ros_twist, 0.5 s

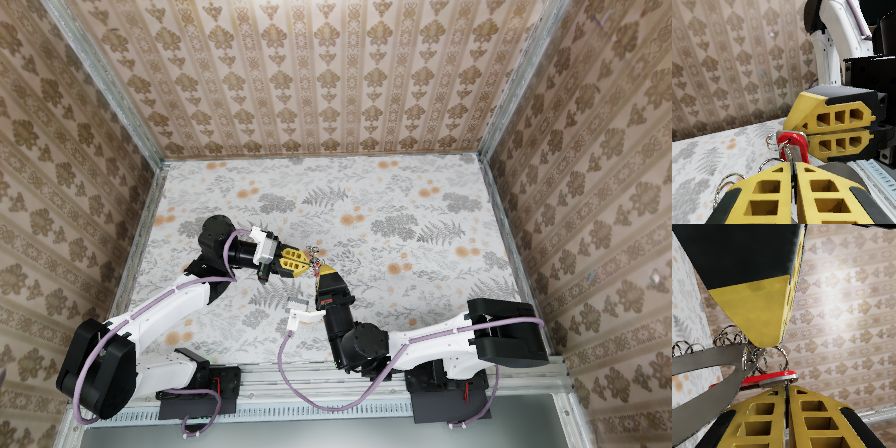R 170 -18 285, 97 24 10, -6 -16 99, 1. L 186 26 281, -21 -98 -1, -97 21 -11, 2. Camera -148 -39 973, 53 -1 -85, -3 -100 -1

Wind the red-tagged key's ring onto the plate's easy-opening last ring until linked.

right_twist: {linear: {x: 0.007, y: 0.005, z: 0.002}, angular: {x: -0.04, y: 0.04, z: -0.14}}
right_gripper: {position: 0.000}
left_twist: {linear: {x: 0.008, y: 0.002, z: 0.001}, angular: {x: 0.02, y: 0.06, z: 0.01}}
left_gripper: {position: 0.000}
